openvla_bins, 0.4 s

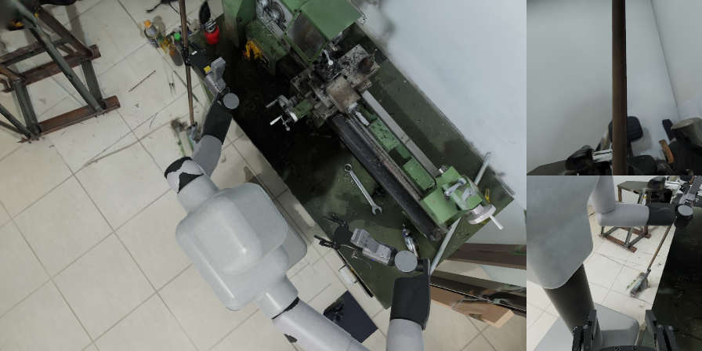R 189 166 1113, -83 -30 48, 45 -87 22, 59. L -282 -475 1278, -61 -78 -12, 74 -61 29, 18. Camera 1329, 0 -17 -99

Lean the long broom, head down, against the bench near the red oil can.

128 128 128 128 128 128 216 128 128 129 126 127 127 192
